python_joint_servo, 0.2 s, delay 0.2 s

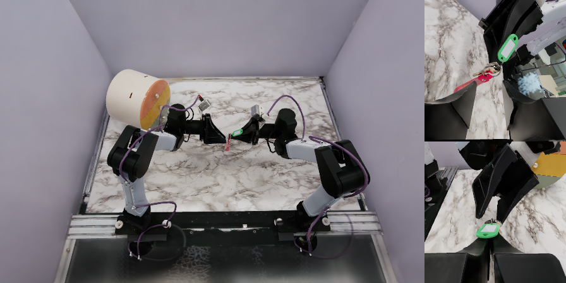R joints 17 93 39 52 -70 -1, 293 -48 188, 5 100 -1, 100 -5 -2, 2. L joints -24 109 51 55 69 -41, 296 -2 170, -5 -100 -2, -72 2 70, 44. Camera -173 44 954, 50 -1 -87, -2 -100 0
right.servo_j([0.305, 1.626, 0.673, 0.916, -1.223, -0.018])
right.gripper.move(0.002)
left.servo_j([-0.423, 1.905, 0.887, 0.961, 1.211, -0.713])
left.gripper.move(0.044)

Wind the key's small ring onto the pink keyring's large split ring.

right.gripper.move(0.000)
left.servo_j([-0.423, 1.901, 0.892, 1.008, 1.219, -0.713])
